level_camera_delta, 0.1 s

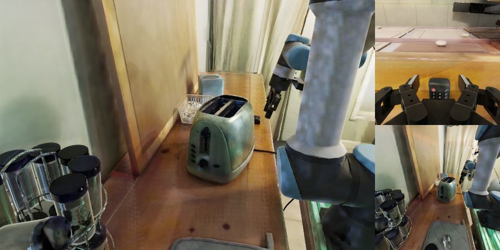R 319 384 896, -24 97 4, -22 -1 -98, 63. Camera 437, -1 44 90, 100 3 0

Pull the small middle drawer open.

R555556488506500520507
